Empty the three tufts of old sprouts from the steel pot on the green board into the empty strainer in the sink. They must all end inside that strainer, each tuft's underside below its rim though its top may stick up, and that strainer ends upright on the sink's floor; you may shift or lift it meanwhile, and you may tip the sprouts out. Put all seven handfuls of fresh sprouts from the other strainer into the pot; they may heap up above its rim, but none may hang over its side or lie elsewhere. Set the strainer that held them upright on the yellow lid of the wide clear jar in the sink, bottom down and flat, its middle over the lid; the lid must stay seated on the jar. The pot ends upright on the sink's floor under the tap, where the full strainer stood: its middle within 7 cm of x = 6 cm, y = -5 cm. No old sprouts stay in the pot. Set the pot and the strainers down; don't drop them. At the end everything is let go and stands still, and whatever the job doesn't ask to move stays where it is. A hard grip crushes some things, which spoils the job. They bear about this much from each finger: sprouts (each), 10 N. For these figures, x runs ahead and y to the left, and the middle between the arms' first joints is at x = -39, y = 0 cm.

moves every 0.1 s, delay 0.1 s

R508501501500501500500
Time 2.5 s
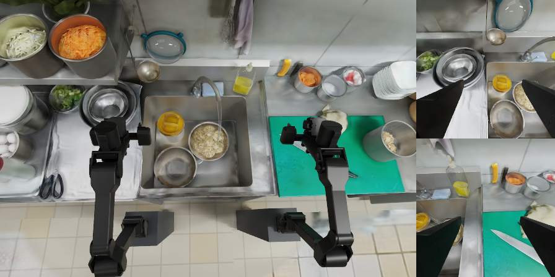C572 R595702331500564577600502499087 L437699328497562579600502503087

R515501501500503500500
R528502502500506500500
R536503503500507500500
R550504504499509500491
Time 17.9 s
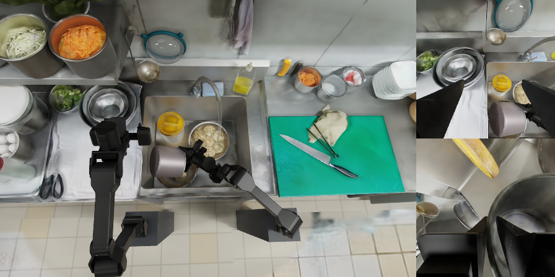C572 R475793333416501554461567437009 L437699328497562579600502502086

R494490496513497490492
R493487495517496488492
R492486494520495487492
R492487493520495487492
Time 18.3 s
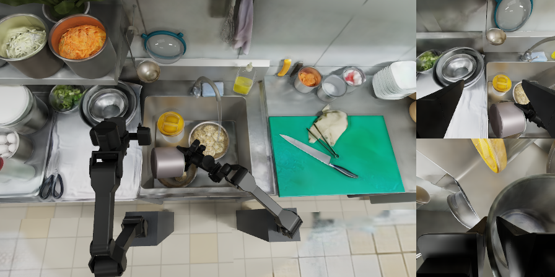C572 R473789331413503549474582450009 L437699328497562579600502502086

R493486492521493486492
R493485490522491486492
R493483488524491485492
R494482488524493484492
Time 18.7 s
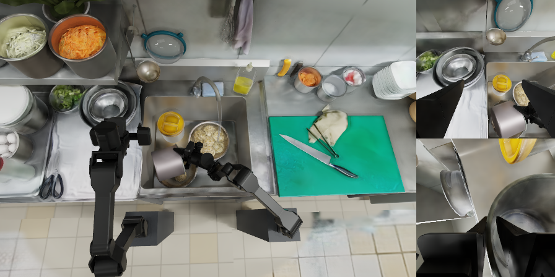C572 R470784327409507540496597475009 L437699328497562579600502502086

R494479487525495482492
R495476488526496481492
R500473488526497480492
R504471488526498479492
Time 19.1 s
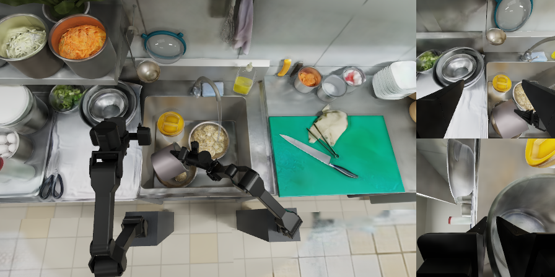C572 R468775322408517535521597510009 L437699328497562579600502502086

R515466489524497478492
R524463490522496477492
R536461494519495477492 L506505500499502501500
R544460497516496478492 L512509500498504502500
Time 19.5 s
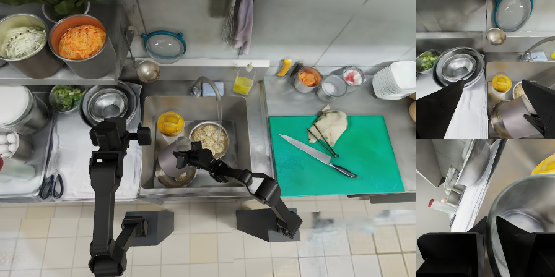C572 R475761318413533536547579541009 L437699328497562579600502502086

R547460496514495478492 L522518500496507504494
R547459496514495478492 L529524500494509506494
R548460496514495478492 L538533499492511508492
R549460498514495478492 L545536499492513508500
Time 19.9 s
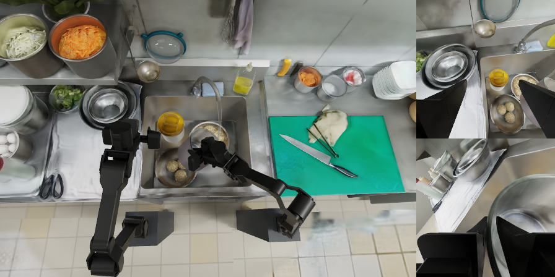C572 R493744317422550538562552558009 L447707327501566575599508491078

R550463501513497479492 L548540499491515509491
R553464504512499481492 L549540499491515509500
R556470508509503483492 L550539499491516510491
R558474512507506485492 L550540499490516510500
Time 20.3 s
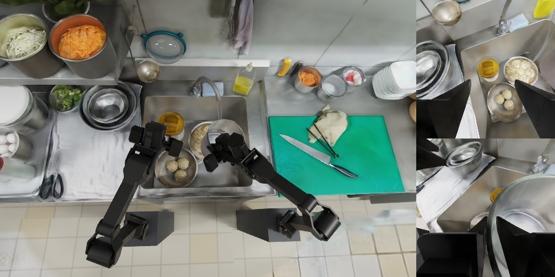C572 R513729317436563544570524567009 L466722327507576565593518469066

R559482518505509488492 L550540499490515509490
R560487522503511491492 L550540498491515509500
R559492524502513494492 L550539499492515509492
R560494526501515495492 L549539500491515509500
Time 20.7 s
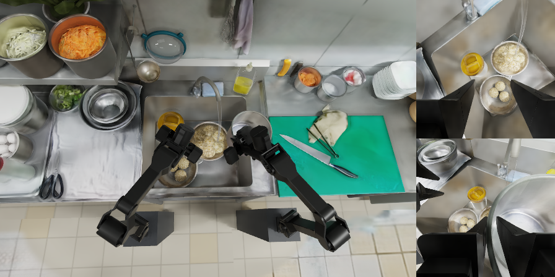C572 R537722325452568555580509559009 L486739326509585552582524447054

R558496526501515496492 L546542500491515509494
R557496525501515496492 L544543500492514508500
R548496521501513497492 L540546500493512508495
R539496518501511497493 L538547501493511507500
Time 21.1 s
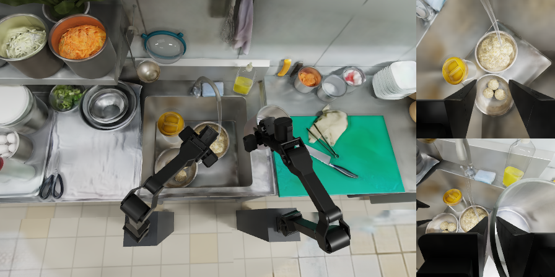C572 R560720335468570564591504541008 L504756325508591540566525429047

R527498512500507497493 L535549502494510506500
R519499509500504498493 L532550502495510505500
R509499504 L528552503496508504494
R503499502 L525553504496507504494
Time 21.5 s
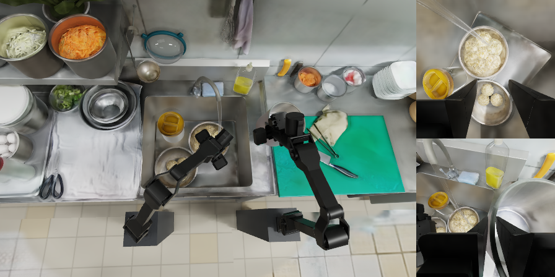C572 R570720339477570567595501532008 L517776326505595531553524419044

L522555504496506504500
L520555503497506503500
L517553503498505502500
L514551503498503502500
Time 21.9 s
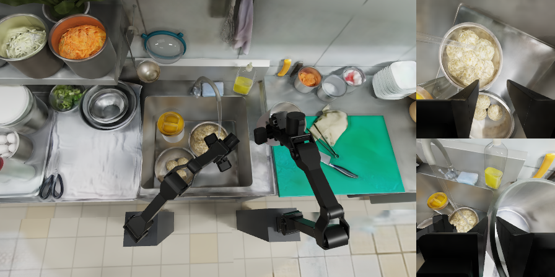C572 R570719340477570567595501532008 L525798327503596526545522414040

L508546502
L505540502
L502529501
L502519501
